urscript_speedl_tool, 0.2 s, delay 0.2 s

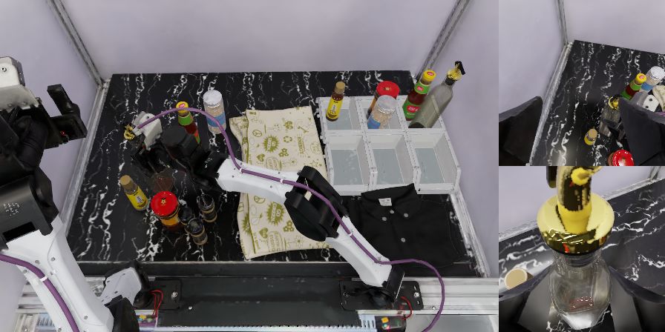R -301 776 503, -87 21 44, 45 0 89, 58. L -372 491 409, -21 20 96, 98 -1 21, 86. Camera 953, -2 86 51, 100 2 0

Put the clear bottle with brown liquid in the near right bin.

speedl(in_tool([-0.025, -0.002, 0.001, 0.01, -0.06, 0.00]), a=5) # right
rq_move(205) # right
speedl(in_tool([0.000, 0.000, 0.000, 0.00, 0.00, 0.00]), a=5) # left
rq_move(0) # left
